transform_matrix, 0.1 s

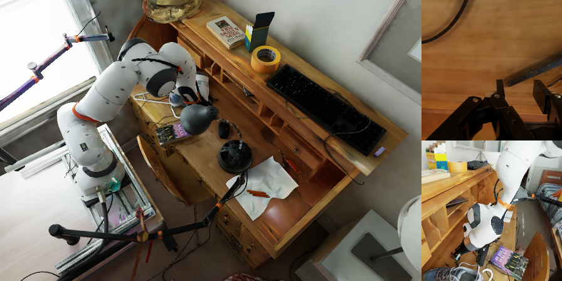R 650 143 201, 63 -1 -78, -7 100 -7, 40. Camera 85 -674 1446, 28 42 -86, 83 -56 0
matrix: -0.773 -0.073 0.630 0.650 -0.098 0.995 -0.005 0.143 -0.627 -0.066 -0.777 0.201; gripper: 0.040

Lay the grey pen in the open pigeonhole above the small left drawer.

matrix: -0.775 -0.076 0.627 0.661 -0.100 0.995 -0.003 0.146 -0.624 -0.065 -0.779 0.185
